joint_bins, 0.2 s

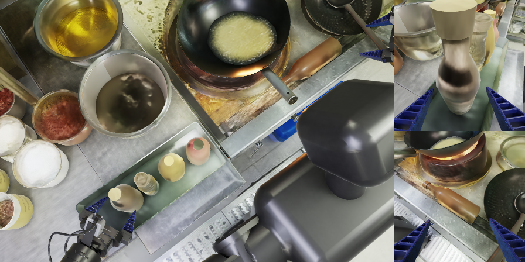R joints 68 -82 -39 -92 21 -52 -9, 248 -506 184, 62 43 -66, 58 -82 1, 103. L joints -7 93 -51 -67 7 -74 45, 284 411 143, 41 -79 -45, -89 -46 0, 91. Camera 109 263 1165, 21 -16 -97, -59 -81 0

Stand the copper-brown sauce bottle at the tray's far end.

140 96 112 132 147 123 141 255 132 129 128 152 130 103 128 225
